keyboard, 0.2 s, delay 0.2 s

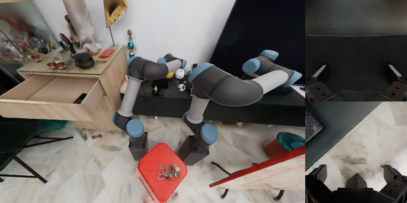R 694 522 609, 1 100 2, 70 1 -72, 85. L 92 679 900, 3 98 21, 99 0 -14, 85. Camera 1277, 1 73 68, 100 -1 0

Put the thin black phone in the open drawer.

L> a5 w3 q1
